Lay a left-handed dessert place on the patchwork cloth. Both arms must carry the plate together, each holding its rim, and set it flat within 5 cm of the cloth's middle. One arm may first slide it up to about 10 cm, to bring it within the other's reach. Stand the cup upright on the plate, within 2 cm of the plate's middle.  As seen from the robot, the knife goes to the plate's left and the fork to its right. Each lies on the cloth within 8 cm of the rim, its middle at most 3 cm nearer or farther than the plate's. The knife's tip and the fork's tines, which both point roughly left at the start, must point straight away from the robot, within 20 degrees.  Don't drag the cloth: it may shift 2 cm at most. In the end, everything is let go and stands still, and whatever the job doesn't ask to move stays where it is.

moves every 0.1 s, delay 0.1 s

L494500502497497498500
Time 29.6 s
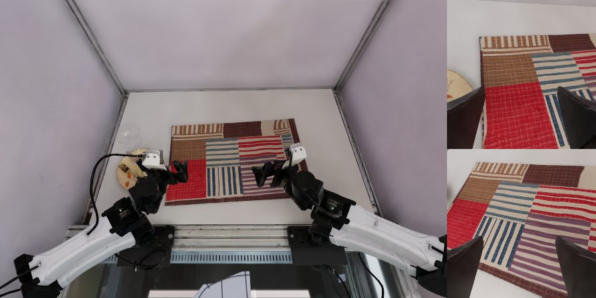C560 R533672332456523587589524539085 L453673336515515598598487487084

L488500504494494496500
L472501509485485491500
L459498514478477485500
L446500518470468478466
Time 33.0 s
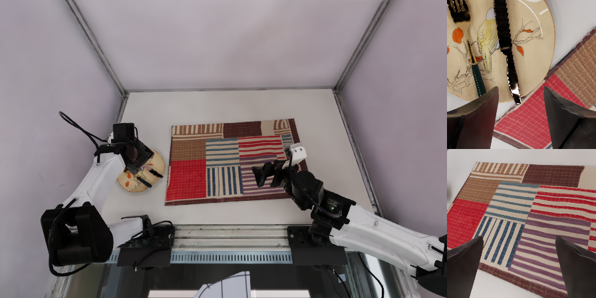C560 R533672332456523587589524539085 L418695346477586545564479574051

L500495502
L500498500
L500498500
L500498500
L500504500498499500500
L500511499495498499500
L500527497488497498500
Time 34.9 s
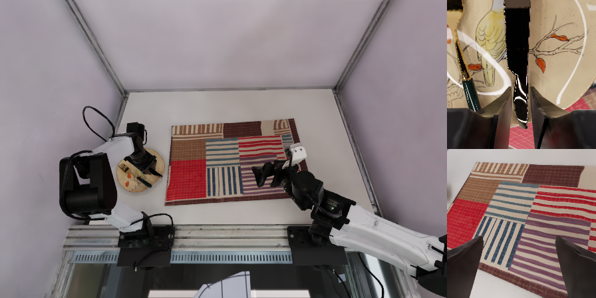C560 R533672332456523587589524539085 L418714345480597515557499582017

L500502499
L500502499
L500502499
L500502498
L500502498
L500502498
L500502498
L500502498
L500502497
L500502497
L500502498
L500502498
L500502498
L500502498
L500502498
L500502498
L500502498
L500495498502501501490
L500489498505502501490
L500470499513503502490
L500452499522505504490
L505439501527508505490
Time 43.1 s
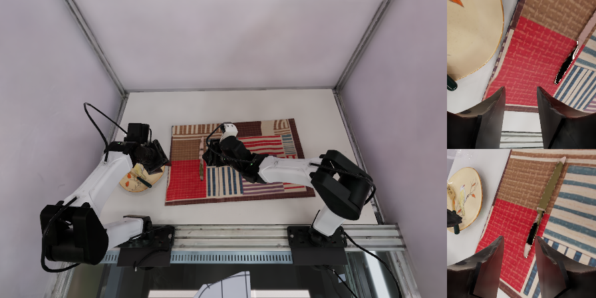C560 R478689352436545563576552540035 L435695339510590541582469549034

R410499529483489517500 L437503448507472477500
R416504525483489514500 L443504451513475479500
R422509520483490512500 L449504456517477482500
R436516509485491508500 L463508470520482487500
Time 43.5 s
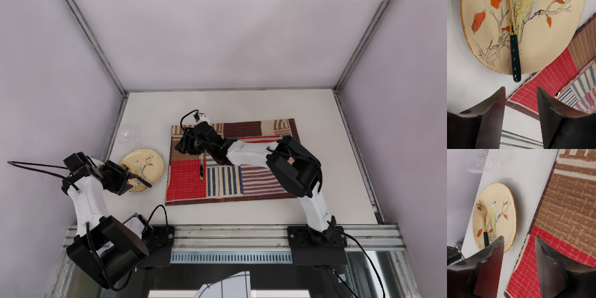C560 R450692362425543550563568537035 L407695324504585552544451575034

R447521502486492505500 L474511483522486491500
R464519495489493502500 L490515499520493495500
R474513492492495501500 L495515509519495500500
R484504490495496501500 L498510513514498503500
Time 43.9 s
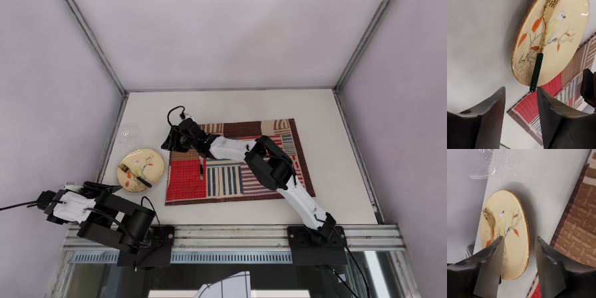C560 R435702366420546539558575531035 L397701316499576565522436574034

R487496490498497502500 L500506512511499503500
R489492491499497502500 L500500509509499502500
R490491493500498502500 L502499507507500500500
R490491494500498502500 L505499506506500499500
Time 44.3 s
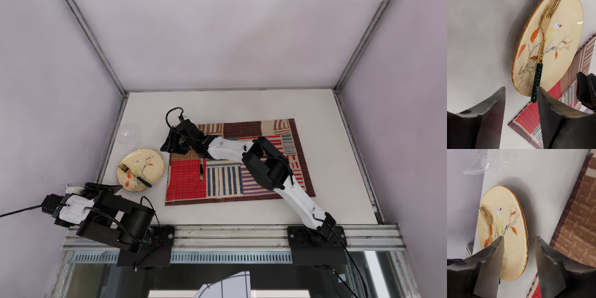C560 R434703365420547538558576530035 L395703318496572569524433571034

R491491495501498502500 L506499505505500498500
R491491495501498502500 L507499504505500497500
R491492494501498502500 L508499504504500497500
R491492495501498502500 L509500503504500497500
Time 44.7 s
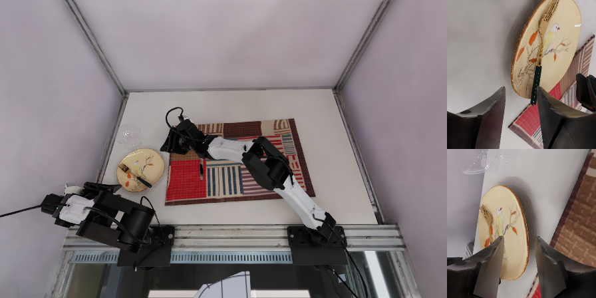C560 R434703365420547538558576530035 L395702318495571570525433570034

R491491495501498502500 L509500503504500497500
R491491494501498502500 L508500503504500497500
R491492494501498502500 L509500503504500497500
R491492494501498502500 L509500503504500497500
R491492495501498502500 L509500503504500497500
R491492495501498502500 L509500503504500497500
R491491494501498502500 L509500503504500497500
R491492494501498502500 L507499503504500498500
R491492494501498502500 L504498503503500499500
R491492495501498502500 L501498502
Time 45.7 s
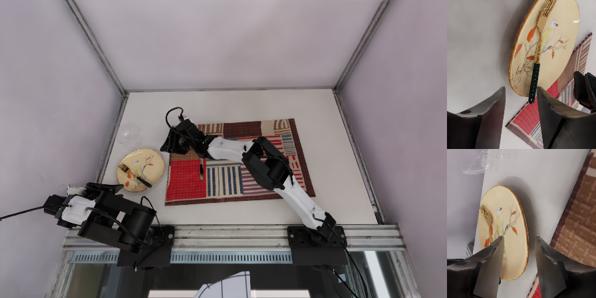C560 R434703365420547538558576530035 L397703319497570571523431569034

R491492495501498502500
R491491495501498502500
R491491495501498502500
R491492495501498502500
R491492494501498502500
R491491495501498502500
R491491495501498502500
R491492495501498502500
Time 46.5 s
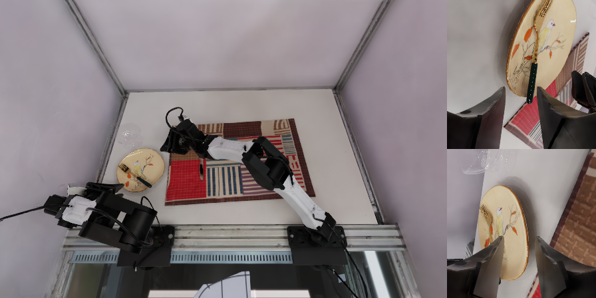C560 R434703365420547538558576529035 L397702319497569572523430568034

R491495494
R492500493500498501500
R493504493
R494509492499497500500
R494509492500497500500
R494507492
R494503493
R493501493500497502500
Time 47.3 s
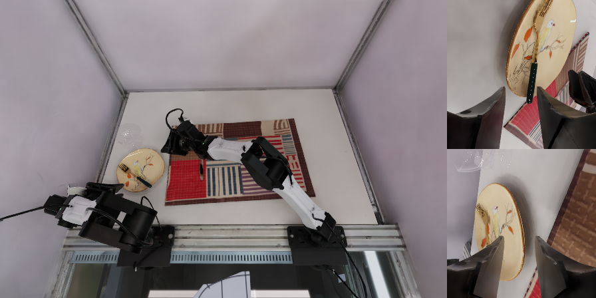C560 R434705364420548537559575529035 L397702319497569572523430568034

R494501493
R494501493
R494501494
R494501494
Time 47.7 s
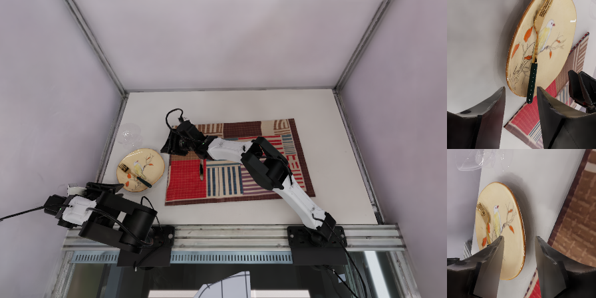C560 R434705364420548536558576529035 L397702319497569572523430568034

R494501494
R494501495
R495501495
R494501494
R494501494
R494501495
R494501495
R494501495
R494501495
R495501495
R495500495
R495498495
R496497496
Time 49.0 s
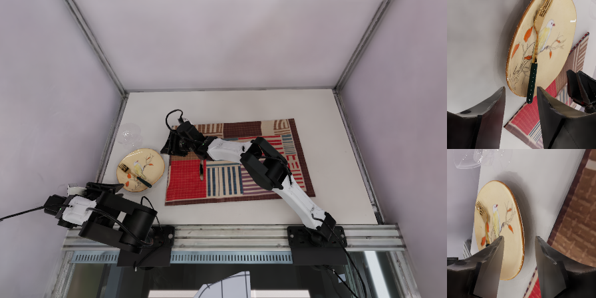C560 R433706364420548535558576530035 L397702319497569572523430568034

R496498497
R497498497
R497498497
R497498497
R497498497
R497498497
R494502496 L502506502499504496500
R492505494 L503511503497507493500
R486510491500498500489 L506522508494514487500
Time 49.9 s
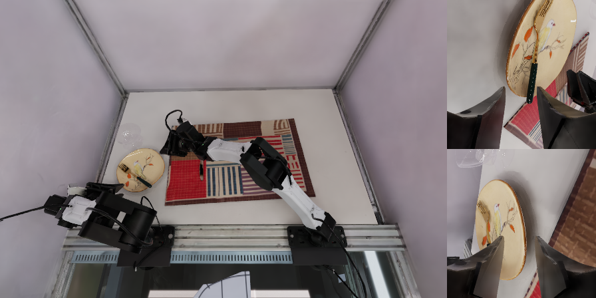C560 R433706363419547535557576530035 L397704319499570572521430568034

R480513489499497501489 L506528512493520484500
R479508491500498501485 L502525516494521487490
R482503493500498502492 L498521516496519491490
R488495497500499502495 L496512512499514497492
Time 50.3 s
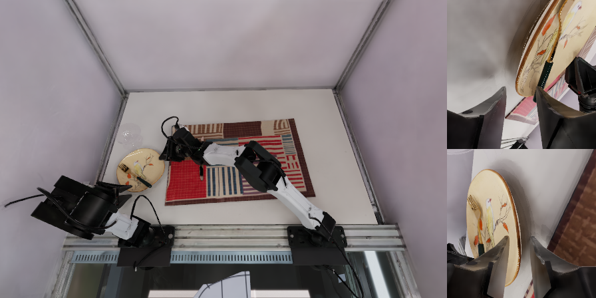C560 R429713359419549532558576531020 L401712322525572564516431571029

R492490501 L496507509500510499500
R495488503 L496502505501507501500
R496490503 L496499503501505501500
R497491502 L496498503501504501500
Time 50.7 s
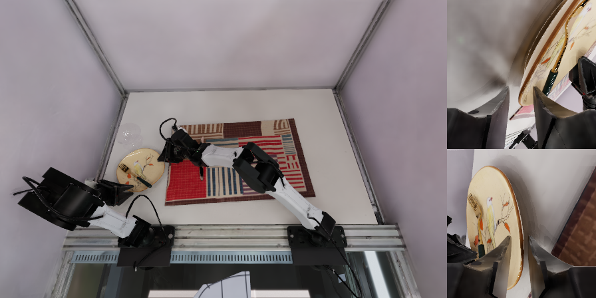C560 R427713358418548531557576531017 L401716324532572561520431570025

R497491502 L497498502501503501500
R497491502 L498498502500503501500
R497491502 L498498502500503500500
R497491502 L498498502500503500500
R497492502 L498498502500503500500
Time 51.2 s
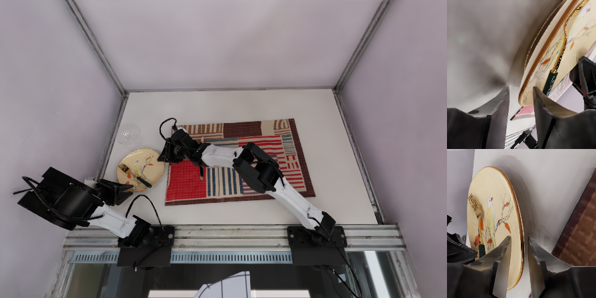C560 R427712359418548531556577531017 L400716324532572561521431570025

R498494502 L498498502500503500500
R499497501 L498499502500503500500
R499497501
R499497501 L502499499
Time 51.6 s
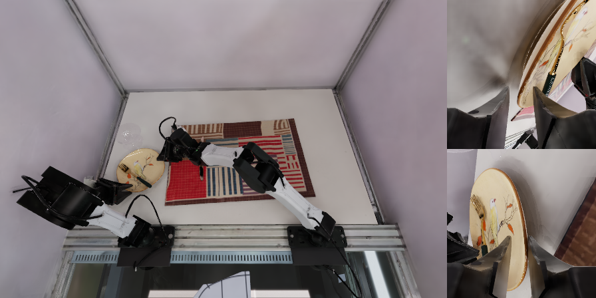C560 R427712359418548531557576531017 L399715325532572561523431569025

R499497501 L503499498
R499497501 L503499498
R499497501 L503499499
R499497501 L503499499
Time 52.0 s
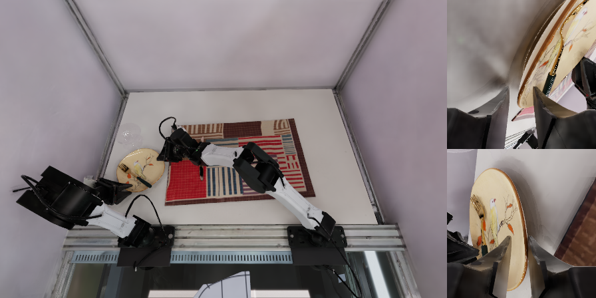C560 R427712359418548531557576531017 L399715325533572561523431569025

R499497501 L503499499
R499497501 L502499499
R499497501 L503499499
R499497501 L502499499
R499497501 L502499499
R499497501
R499497501
R499497501
R499497501
R499497501
R499497501
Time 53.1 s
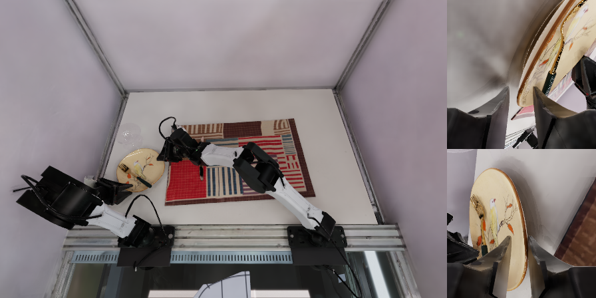C560 R427712359418548531557576531017 L400715325533572561523431569025

R499497501501500501483 L500500500500500500476
R499498501501500501483 L500501500500500500476
R499498501501500501490 L500501500500500500486
R498497499 L500501500500500500493
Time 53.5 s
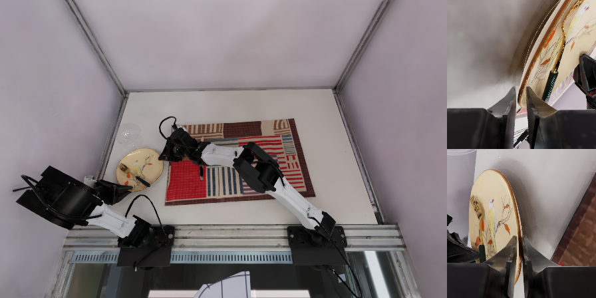C560 R427712359418548532557576530004 L400715325534572561523431569008

R497497499 L501501500500500500493
R497497498 L501501500500500500493
R497497498
R497497498
R497497499
R498497499
R498497499
R498498499
R497497499
R498497498
R497497498
R498497499
R498497499
R498497499
R497497498
R498497499
R498497498
R498497499
R498497499
R498497498
R498497498
R498497498
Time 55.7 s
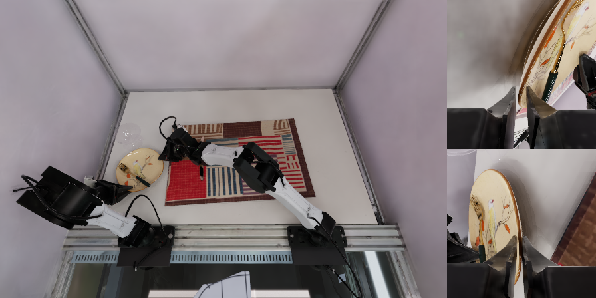C560 R427712360418548532557576530004 L400715325534572561523431569008

R497497498
R498497498
R498497498
R498497498
R498498498
R500496499 L501498500
R502495500500500500497 L502495500
R506487501 L506488501
R511480501 L510480501
R523470501500502500497 L521470503500502500493
R534460500 L531462503500503499493
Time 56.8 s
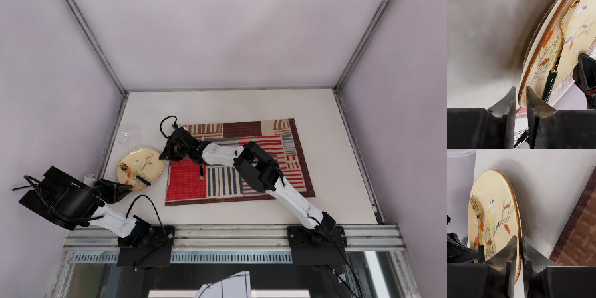C560 R429712360419549532557577529004 L401713326532573560526432569008

R546449501502504500497 L542458505500503497493
R551441503504504501497 L548455506500503495494
R555442504505504502497 L551457507500503495494
R555443503505504502497 L552459507499503495494
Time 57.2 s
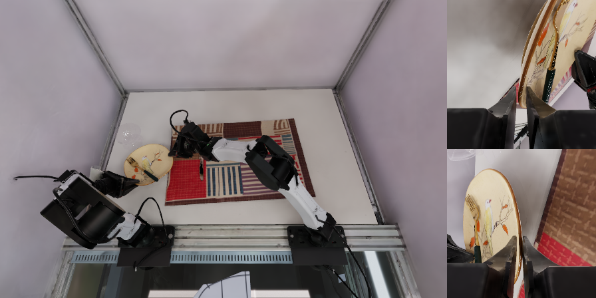C560 R441704361422552534560576523004 L412703328534573559531432566008

R558449503506504502497 L555465507499502494494
R560455503506504502497 L557470507497502494494
R566464502506504502497 L562479507496502494494
R569470503506505503497 L564485509497502495494
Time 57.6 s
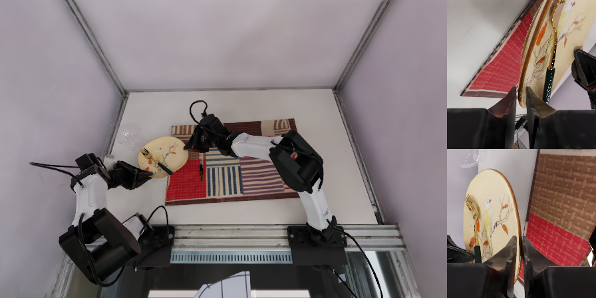C560 R460694362425553539563576518004 L429693332539572557536431563008

R572475505507505503497 L567492510497503495494
R572477507509506504497 L567494513499502496494
R571475510511506505497 L567494518500502497494
R571473512513506505497 L566493521502502497494
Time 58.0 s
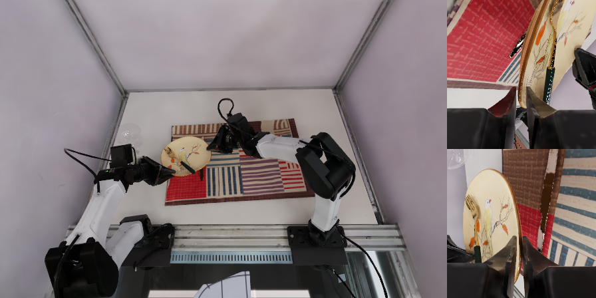C560 R487695361429557541566575508004 L454693333545575549541434563008

R571472515514506505497 L566493523503502497494
R571472515515506505497 L566492525504503497494
R568472515515506506497 L565491526504502498494
R565471516515506506497 L562492526504502499494
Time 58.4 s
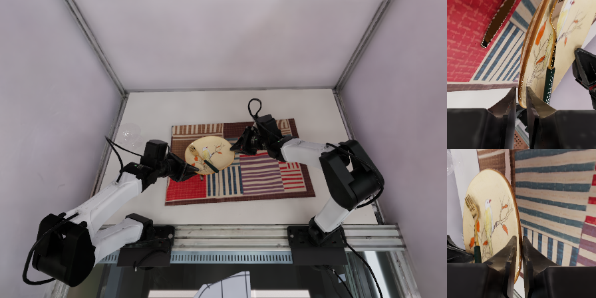C560 R511697362434559547567574502004 L475695337550574544545434560008

R554476516516504506497 L552497524504501499494
R544484514515503505497 L544504522504500499494
R529496510514501505497 L529515517
R519505508513499504497 L520523514
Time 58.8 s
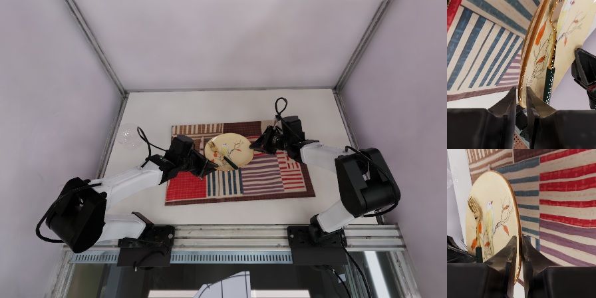C560 R528698365437557553566575499004 L491697341553573543546432557008

R510511508513498505497 L511529512503498501494
R505518509512497504497 L506535511502497501494
R501519506510496504497 L503535508502497501494
R501514506511496504497 L502531508502497501494
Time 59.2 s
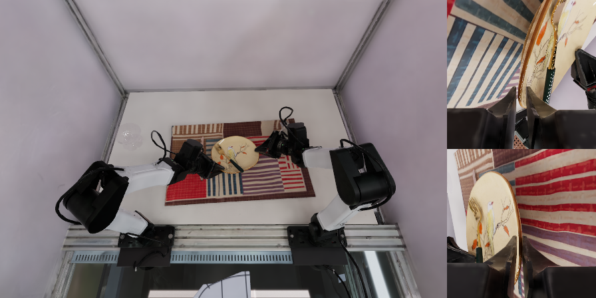C560 R532709365437556555566575499004 L495708342553573543546433558008

R499504506511496504497 L501521509503498501494
R499503503509497504497 L500517507503498502493
R499502499505498503497 L499513504
R499502496503498503497 L498511501
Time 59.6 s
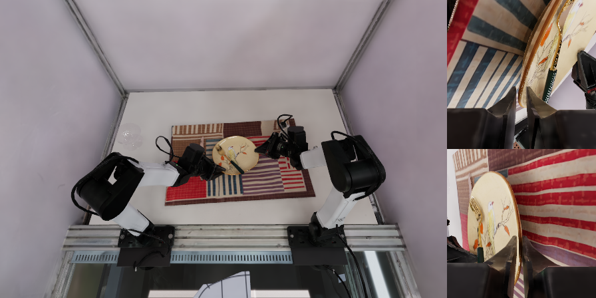C560 R532710368436550558565576507004 L495712344553571546544431557008

R499502494501498503497 L498509500
R499501493500498503497 L498507499
R499501492 L498507499
R500501492 L498507498
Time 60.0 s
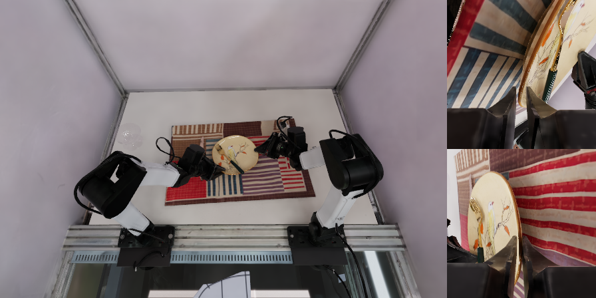C560 R532711369435548559565576509004 L495713345552571547544430556008

R500501492 L499506498
R500501492 L499506498
R500501492 L498506498
R500501492 L498506498
R499501492 L498507498
R499501493 L498506499
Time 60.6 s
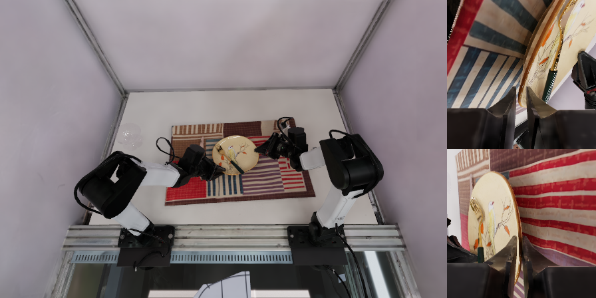C560 R532711369435548559564576510004 L495713344553571547544430556008

R498501494 L498506500
R498501495 L497506500
R498501495 L497506500
R498501495 L497506500
R498501495 L497506500
R498501495 L497506500
R498501495 L497506500
R498501495 L497505500
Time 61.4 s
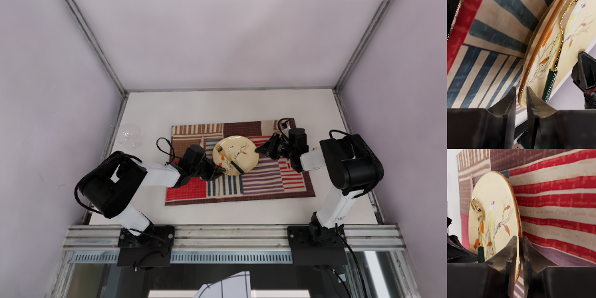C560 R533711368435547559564576510004 L496713344553571547544430556008

R497501496 L497505500
R497500496 L497505500
R497500496498499501521 L497503500500500502517
R496499496498499501521 L498501501500500501517
R499496496500500501518 L497495500502500500515
